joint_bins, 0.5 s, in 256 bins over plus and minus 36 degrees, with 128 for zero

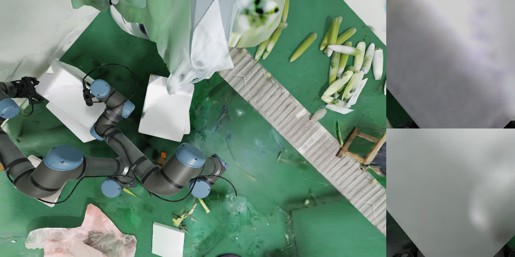R joints -39 -119 -81 -60 105 -51, 503 270 429, -9 32 -94, 98 22 -1, 74. L joints -39 -116 -79 -82 79 128, 540 616 429, 5 -25 -97, -97 -23 1, 74. Camera 452 -213 1565, -10 0 -99, 1 -100 0

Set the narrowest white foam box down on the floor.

121 133 130 119 129 121 185 121 132 131 123 127 122 185
